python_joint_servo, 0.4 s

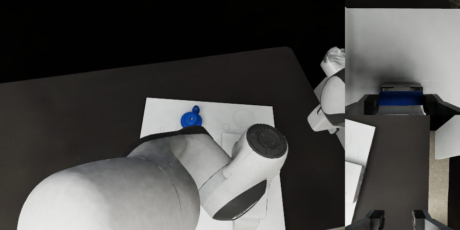R joints -8 -8 -18 -140 -3 132 22, 420 -450 147, -1 0 -100, 0 -100 0, 30. L joints -22 19 -30 -127 15 142 88, 339 -185 43, -1 0 -100, -96 27 1, 48. Camera 143 7 765, 53 -9 -85, -18 -98 0
right.servo_j([-0.136, -0.132, -0.311, -2.446, -0.059, 2.312, 0.383])
right.gripper.move(0.030)
left.servo_j([-0.381, 0.335, -0.524, -2.211, 0.268, 2.487, 1.536])
left.gripper.move(0.048)

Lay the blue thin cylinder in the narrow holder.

right.servo_j([-0.135, -0.132, -0.312, -2.446, -0.059, 2.312, 0.383])
right.gripper.move(0.032)
left.servo_j([-0.385, 0.342, -0.520, -2.214, 0.276, 2.496, 1.530])
left.gripper.move(0.005)
